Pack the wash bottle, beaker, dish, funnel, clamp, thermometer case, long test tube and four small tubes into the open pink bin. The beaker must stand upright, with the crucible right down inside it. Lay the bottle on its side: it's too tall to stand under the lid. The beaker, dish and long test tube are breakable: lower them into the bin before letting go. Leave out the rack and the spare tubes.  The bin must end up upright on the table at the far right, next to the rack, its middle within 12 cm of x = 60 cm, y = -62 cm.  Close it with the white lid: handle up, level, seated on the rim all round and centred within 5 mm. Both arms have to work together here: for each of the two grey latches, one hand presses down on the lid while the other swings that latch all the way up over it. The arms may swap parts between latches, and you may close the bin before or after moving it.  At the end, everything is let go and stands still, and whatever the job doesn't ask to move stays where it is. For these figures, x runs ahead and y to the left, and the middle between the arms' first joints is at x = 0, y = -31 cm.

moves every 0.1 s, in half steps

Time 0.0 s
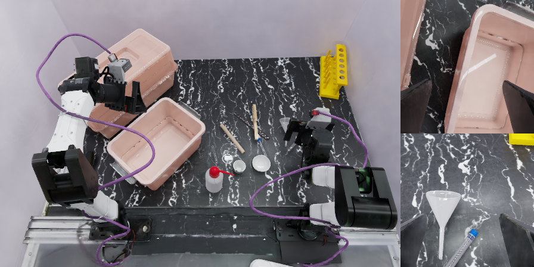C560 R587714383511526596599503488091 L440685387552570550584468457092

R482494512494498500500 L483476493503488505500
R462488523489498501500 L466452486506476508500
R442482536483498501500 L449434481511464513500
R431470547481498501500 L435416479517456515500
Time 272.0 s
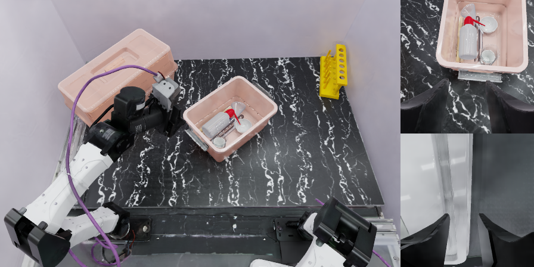C560 R525727232497598481402501521036 L479667364565542563570497429048

L475508478502510501500
L476512481502510501500
L473512480502508501500
L473512480502506501500
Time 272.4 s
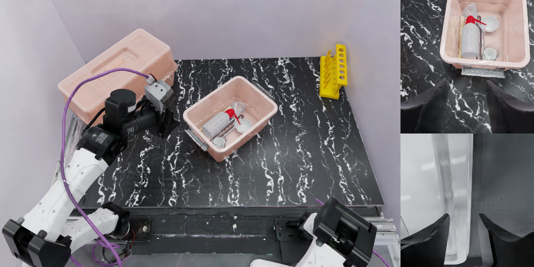C560 R525727233497598481402501521036 L475666363566540563570497428048

L479508479502508501500
L480512482501508502500
L480514482501506502500
L480516482499506502500
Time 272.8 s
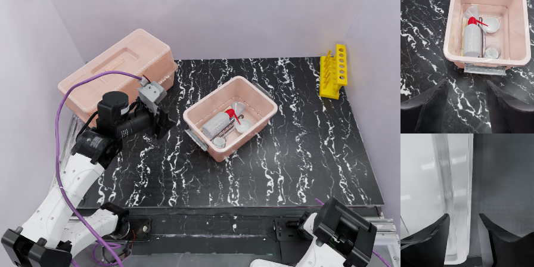C560 R526727233497598481402501521036 L472665362567537564570498428048

L486516484499506504500
L492514485499508504500
L496518486496508505500
L498518487496508505500
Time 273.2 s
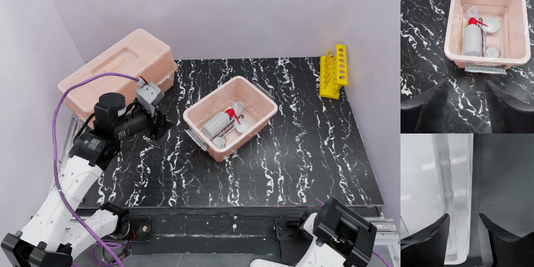C560 R526727233497598481402501521036 L471665361568536564569498428048

L495518488496506505500
L495520488496506505500
L494518490497504503500
L496514491
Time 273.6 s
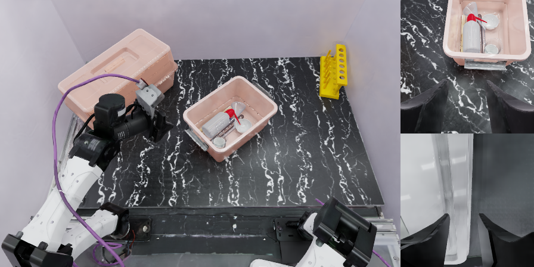C560 R526727233497598481402501521036 L471667360568538562568498427048

L500506494
hold
hold
R500506500
R500512500
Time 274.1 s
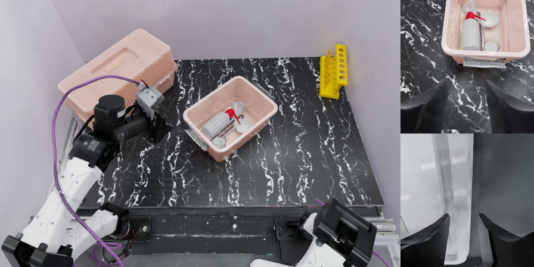C560 R526727233497598481402502521036 L471667360568538562568498426048

R500514500
R499516498
R495516495
R495514495
